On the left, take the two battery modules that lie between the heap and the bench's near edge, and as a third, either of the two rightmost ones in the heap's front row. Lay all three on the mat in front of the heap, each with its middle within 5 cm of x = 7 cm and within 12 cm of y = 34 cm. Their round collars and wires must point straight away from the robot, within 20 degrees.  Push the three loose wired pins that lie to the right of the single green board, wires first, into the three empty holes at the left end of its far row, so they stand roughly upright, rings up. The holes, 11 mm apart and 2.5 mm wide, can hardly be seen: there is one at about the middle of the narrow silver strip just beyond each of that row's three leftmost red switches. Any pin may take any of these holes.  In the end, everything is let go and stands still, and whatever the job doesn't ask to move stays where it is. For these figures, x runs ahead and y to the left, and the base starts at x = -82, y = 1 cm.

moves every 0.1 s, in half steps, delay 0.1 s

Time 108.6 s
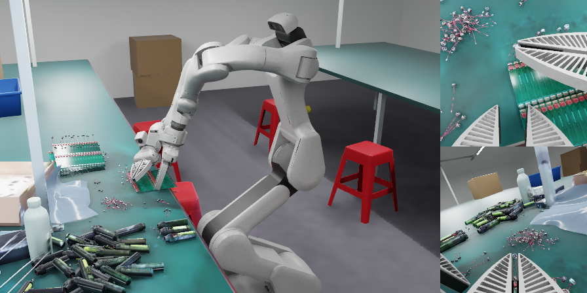C520 R418692692482525405408529525006e483612804 L439701689465594497490499600038e496558638 E500530

hold
hold
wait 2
R500494500
R500488500
R497492501
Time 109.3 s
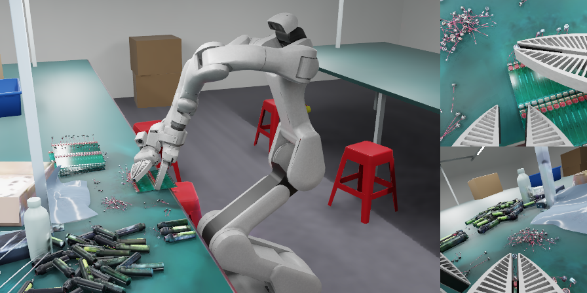C520 R418691691482525405408529525006e483612804 L439701689465594497490499600038e496558638 E500530

hold
hold
hold
hold
R504502501
R504502501
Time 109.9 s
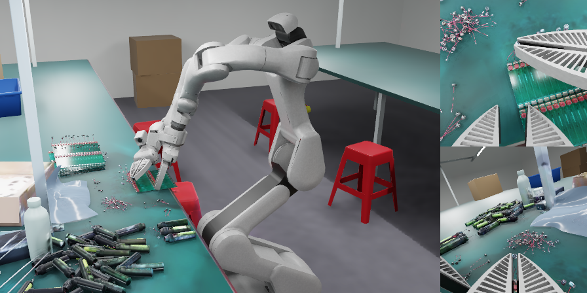C520 R418691691482525405408529525006e483612804 L439701689465594497490499600038e496558638 E500530

hold
hold
hold
hold
hold
hold
R501502498
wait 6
R502502501
R502504501
hold
hold
hold
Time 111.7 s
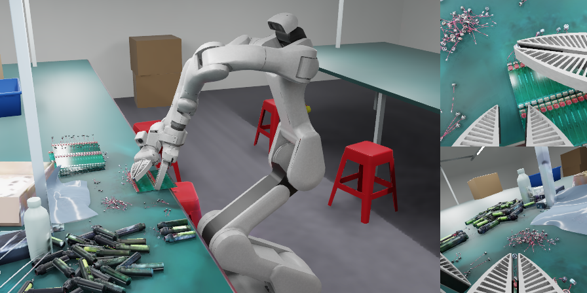C520 R418692691482525405408529525006e484612804 L439701689465594497490499600038e496558638 E500530

hold
R500502500
R500504500
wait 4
R498494499
R498488499
R497490501
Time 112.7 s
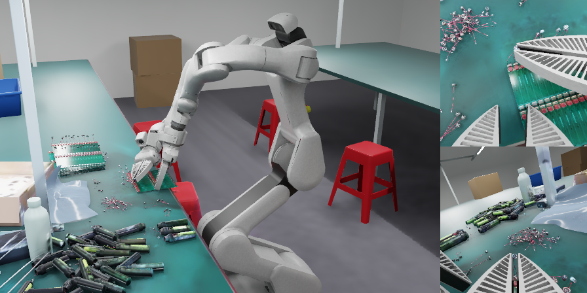C520 R419692691482525405408529525006e484612804 L439701689465594497490499600038e496558638 E500530

R496496500
hold
hold
R502500501
R504500501
R504502501
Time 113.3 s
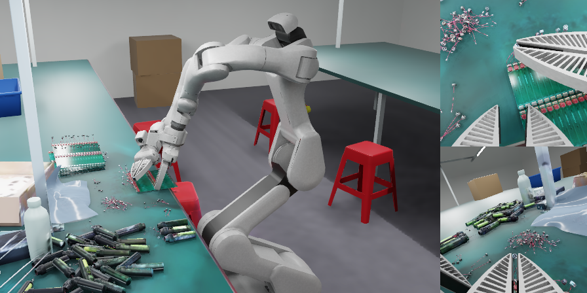C520 R419691691482525405408529525006e484611805 L439701689465594497490499600038e496558638 E500530

hold
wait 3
R504500501
hold
hold
hold
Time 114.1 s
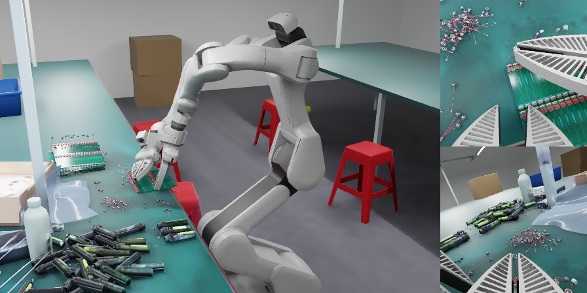C520 R419691691482525405408529525006e484611805 L439701689465594497490499600038e496558638 E500530

hold
R498502499
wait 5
R502498501
R502496501
R500500500
R497504501
hold
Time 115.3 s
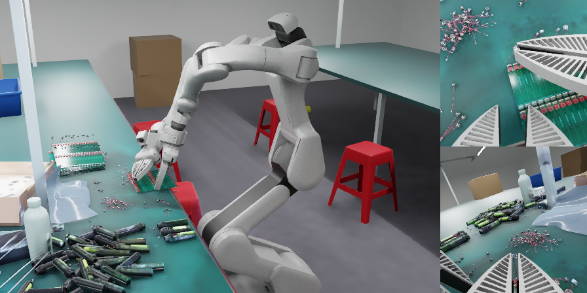C520 R419691691482525405408529525006e484611805 L439701689465594497490499600038e496558638 E500530

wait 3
R500500500
R501498498
R499498497
R498498499
hold
hold
R498496499
R498494499
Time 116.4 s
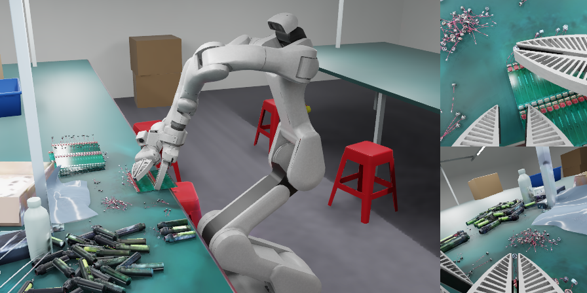C520 R419691691482525405408529525006e484611805 L439701689465594497490499600038e496558638 E500530

R498496499
R498502499
hold
hold
hold
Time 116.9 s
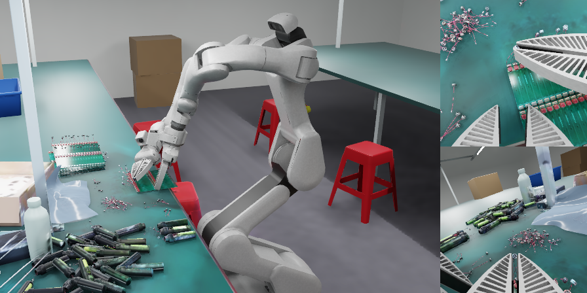C520 R419691691482525405408529525006e484611805 L439701689465594497490499600038e496558638 E500530

hold
R500496500
R500494500
R500496500
R497502501
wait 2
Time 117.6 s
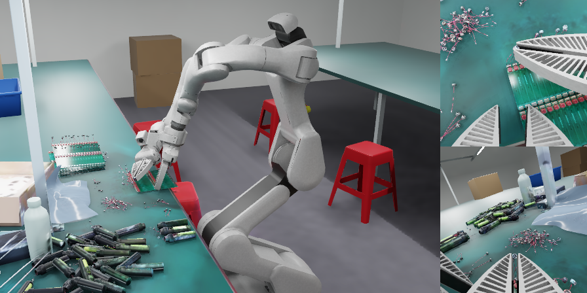C520 R419691691482525405408529525006e484611805 L439701689465594497490499600038e496558638 E500530

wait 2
R501496498
R501494498
R500498500
R499502502
R499504502
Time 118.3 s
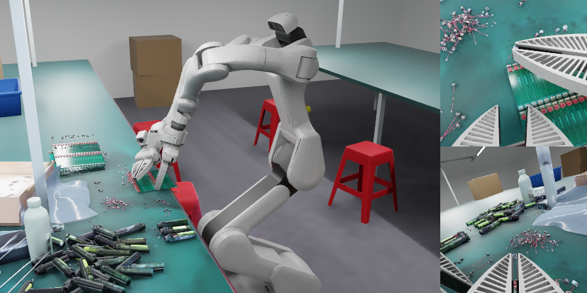C520 R419691691482525405408529525006e484611805 L439701689465594497490499600038e496558638 E500530

hold
hold
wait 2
R501496498
R503494499
R500498500
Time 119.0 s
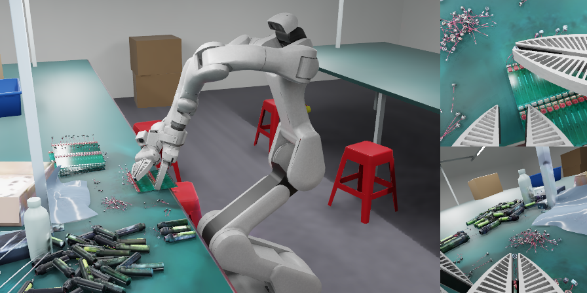C520 R419691691482525405408529525006e484611805 L439701689465594497490499600038e496558638 E500530

R497504501
R499504502
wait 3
R500502500
R500504500
hold
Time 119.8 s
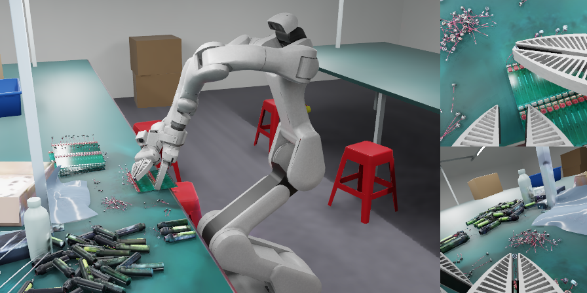C520 R419691691482525405408529525006e484611805 L439701689465594497490499600038e496558638 E500530

hold
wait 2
R500502500
R500506500
R500508500
R500508500
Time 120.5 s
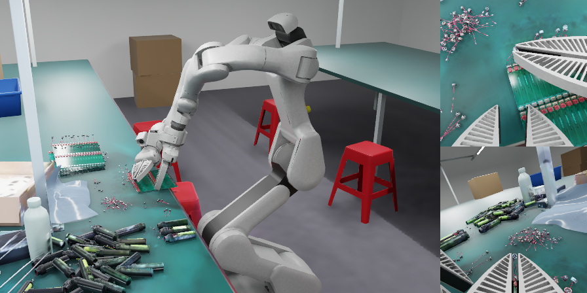C520 R419693691482525405408529525006e484612804 L439701689465594497490499600038e496558638 E500530

R498504499
hold
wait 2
R498502499
hold
hold
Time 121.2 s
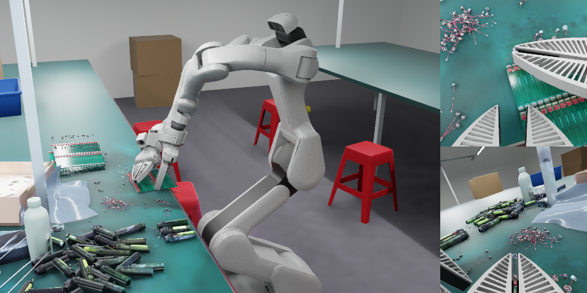C520 R419693691482525405408529525006e484613804 L439701689465594497490499600038e496558638 E500530

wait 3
R499502502500500500514
R499502502500500500511
R500502500500500500508
hold
hold
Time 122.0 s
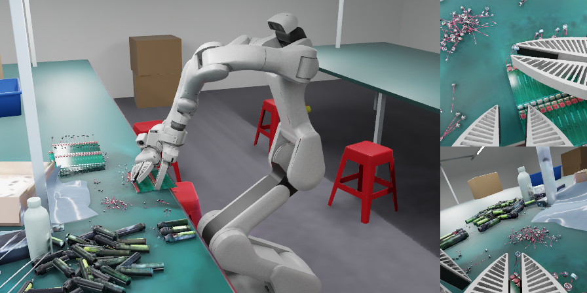C520 R419694691482525405408529525015e484613804 L439701689465594497490499600038e496558638 E500530

hold
R504488525
R505478549504498501500
R492478550516488508505
R482482538526478512505
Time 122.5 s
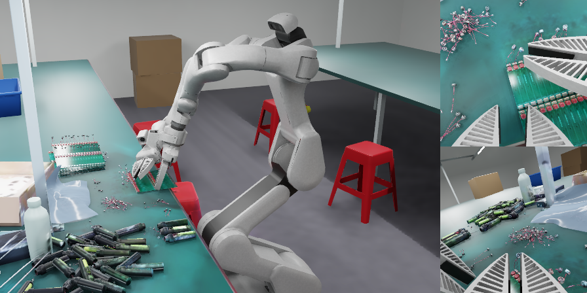C520 R420692696484527405407527524016e485610806 L439701689465594497490499600038e496558638 E500530

R470476529529478513500
R468480529529478515500
R468478524529478515500
R468482524529478513500
R468480522529478515500
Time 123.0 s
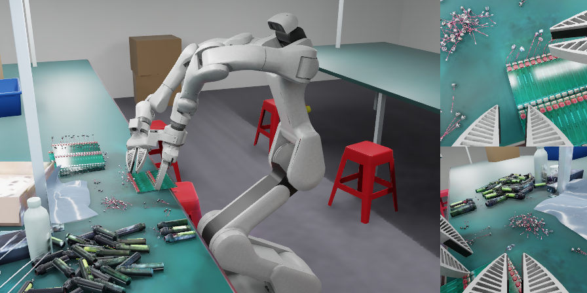C520 R414687704500552414401512507019e480598806 L439701689465594497490499600038e496558638 E500530

R470484523529476515500
R474484524529476513500
R476488525529478515500
R478490526529478515500
R481492529529478513500
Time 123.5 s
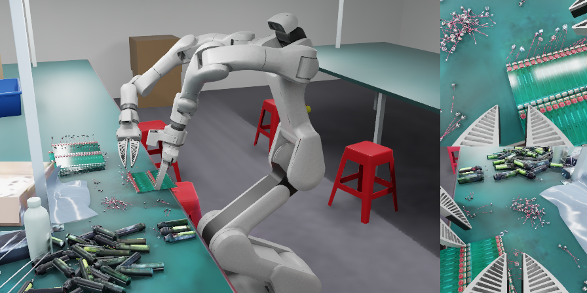C520 R409685710509572431401500488019e473590802 L439701689465594497490499600038e496558638 E500530

R481492529530478516500
R483494530530476516500
R487494529529476515500
R487500534529478515500e487480484
R489502534529478515500
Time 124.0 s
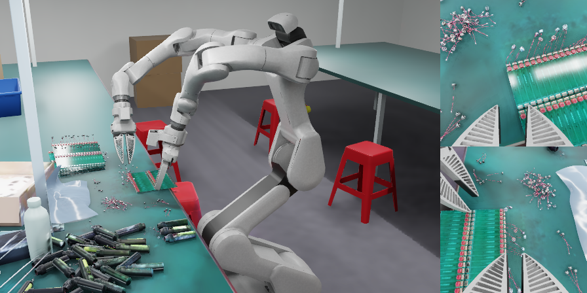C520 R405685718510589455406494467019e468583797 L439701689465594497490499600038e496558638 E500530

R493502531529478515500
R496504535530478516500
R495504537530478516500
R495504537528478517500
R497504537528478517500
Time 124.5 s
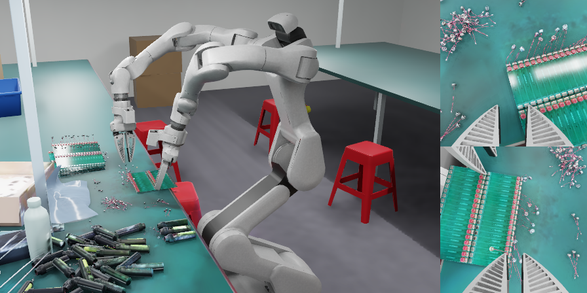C520 R405687727504598481416493447019e465577794 L439701689465594497490499600038e496558638 E500530

R495506537528480517500
R495506537530480517500
R495508537530478517500
R494508532526480516500
R495506519515486510500
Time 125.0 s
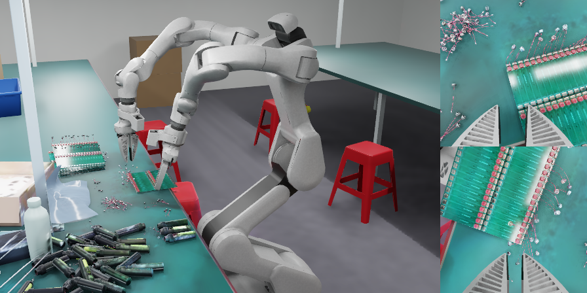C520 R405690736493600504426497432019e464573792 L439701689465594497490499600038e496558638 E500530

R494510511509492505500
R494514511507496505500
R498518510506498502500
R498518510506498502500
R497514509505498504500
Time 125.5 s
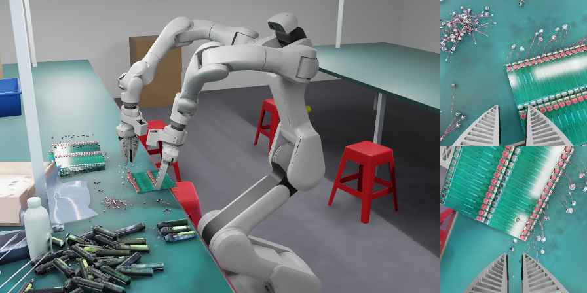C520 R405692737489599510430499429019e463572790 L439701689465594497490499600038e496558638 E500530

R498512510
R499512508504496501500
R498514510
R499512508
R497508507
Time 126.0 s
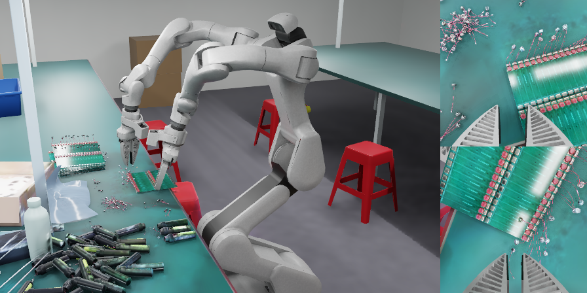C520 R405695738487599511431500427019e462573789 L439701689465594497490499600038e496558638 E500530

R497504507
R498502506
R498502506
R498502506
hold
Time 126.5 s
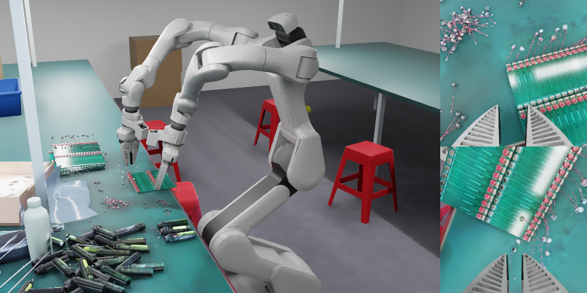C520 R404695739487598512431500427019e462573789 L439701689465594497490499600038e496558638 E500530

hold
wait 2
R498512499501500503500
R498520499
R503524503
R500520504
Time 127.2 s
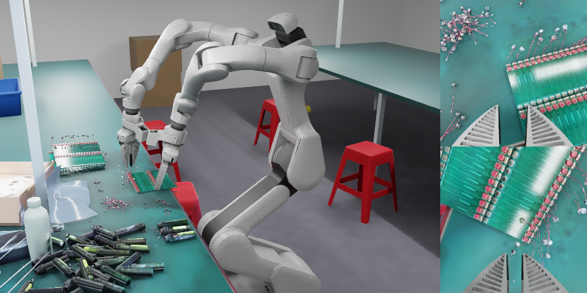C520 R404698739486598512432499427019e462574789 L439701689465594497490499600038e496558638 E500530

R499516504502500501500
R499514502
R499508502
R499508504
R497510503
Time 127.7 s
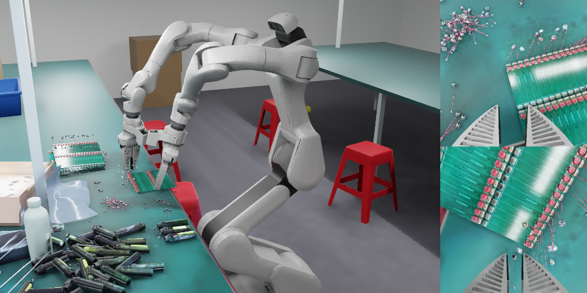C520 R404701739486598513432499427019e461576788 L439701689465594497490499600038e496558638 E500530

R499512502
R499508502
R497504501
hold
hold
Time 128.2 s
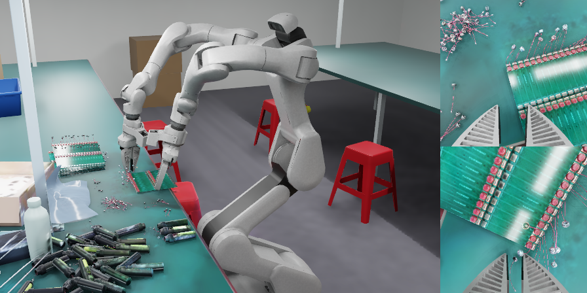C520 R404703739486598513432500427019e461576788 L439701689465594497490499600038e496558638 E500530

hold
hold
hold
R500502500
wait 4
R498500499500500500481
R498500499500500500481
R500500500500500500495
R500500500500500500495
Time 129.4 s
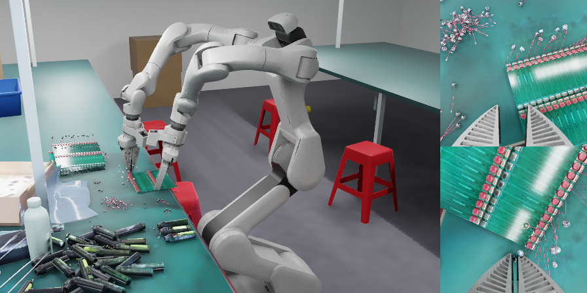C520 R404703739486598513432500427006e461576788 L439701689465594497490499600038e496558638 E500530

R500500500500500500495
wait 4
R500460496498502499495
R500422494496504499495
R494422476483512494495
R495442462471518487495
R494464466470522484495
R495476466470522484495
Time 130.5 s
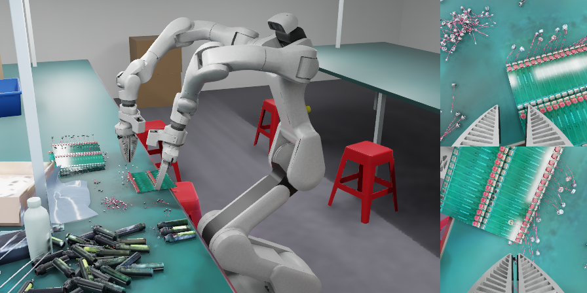C520 R403689733494600498424494435006e464574792 L439701689465594497490499600038e496558638 E500530

R502486467470522484495
R503488469470522484495
R499488468470522484495
R500490466470522484495
R502492467470522484495
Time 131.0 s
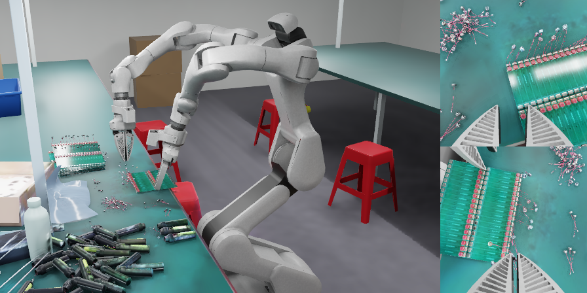C520 R403685724505596471412490453006e466579796 L439701689465594497490499600038e496558638 E500530

R502492467470522484495
R503492469470522484495
R505492470470522484495
R507492470470522484495
R507494470470522484495
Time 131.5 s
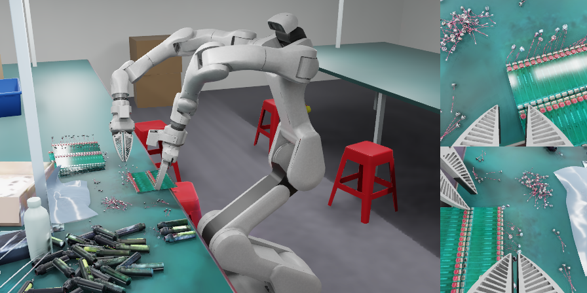C520 R404682716509585448404492472006e469585799 L439701689465594497490499600038e496558638 E500530

R509496471470522484495
R510496474471522485495
R512496474471522485495
R512496473470522484495
R518498475470524484495
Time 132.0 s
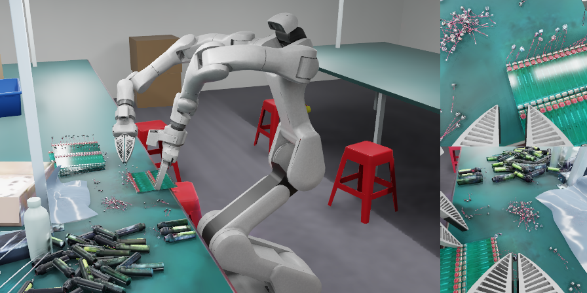C520 R406681708506564424400502494006e474593803 L439701689465594497490499600038e496558638 E500530

R517500477471524485495
R520498475471522485495
R521498473470522484495
R522500476470524484495
R522504476472524483495
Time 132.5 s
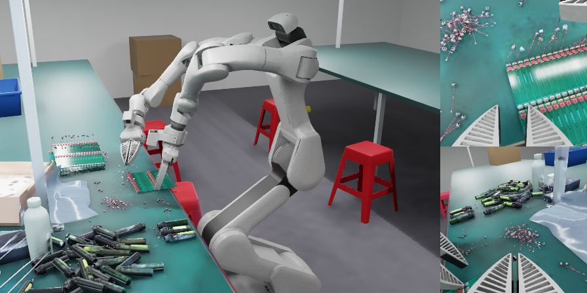C520 R411680701495542409402516512006e480600807 L439701689465594497490499600038e496558638 E500530

R520506475472522483495
R518508475475520486495
R516508480482514491495
R508508484489506496495
R500510487494502498495
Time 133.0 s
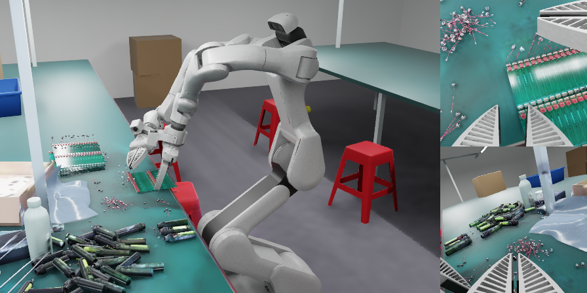C520 R414682696485526405407529522006e484606808 L439701689465594497490499600038e496558638 E500530

R498510489
R497506490498502499495
R496504492
R495504492496504499495
R494502493
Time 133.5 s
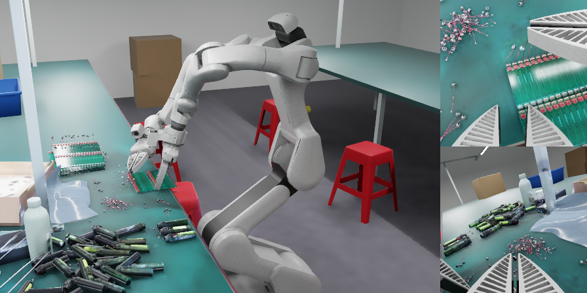C520 R415685694485525404407530522006e484609806 L439701689465594497490499600038e496558638 E500530

R496504494
R493500495
R493496495
R493494497
R492494499
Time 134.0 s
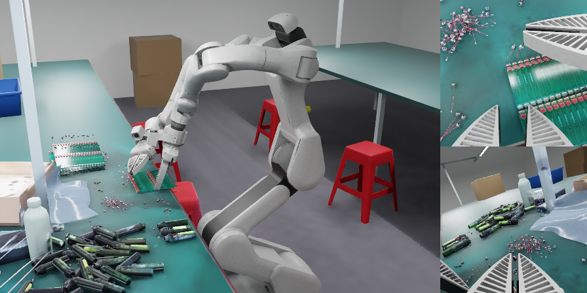C520 R415687694485525404407530523006e483610805 L439701689465594497490499600038e496558638 E500530

R492494499
R492494499
R496496499
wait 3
R500500500
R503504499
R504508500
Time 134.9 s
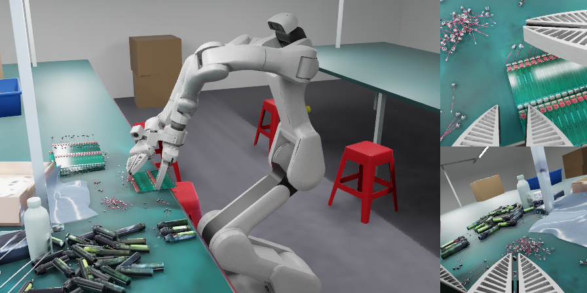C520 R414686694484524404407530523006e483610805 L439701689465594497490499600038e496558638 E500530

R504510500
R502506501
hold
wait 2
R499504502
R500504500
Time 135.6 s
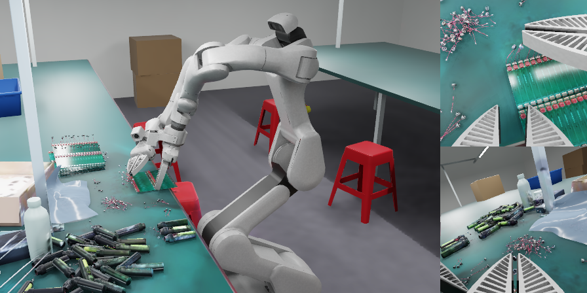C520 R415687694484524404408530523006e483611805 L439701689465594497490499600038e496558638 E500530

R502506501
R502506501
R500504500
hold
hold
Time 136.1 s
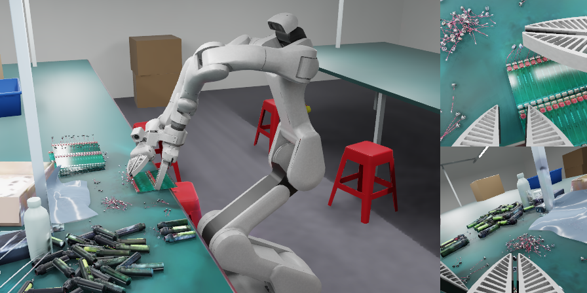C520 R415688694484524404407530523006e483611804 L439701689465594497490499600038e496558638 E500530

hold
R502502501
R502504501
R502504501
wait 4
R502500501
R504496501
R502500501
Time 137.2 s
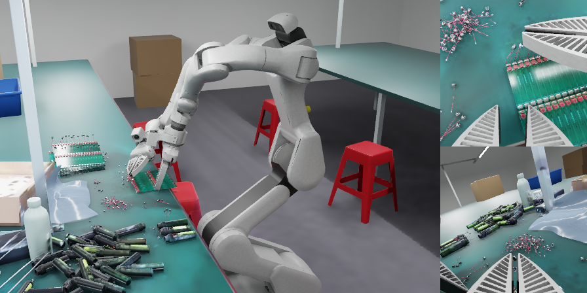C520 R415688693484524404408531523006e483611804 L439701689465594497490499600038e496558638 E500530

R499504502
hold
hold
hold
hold
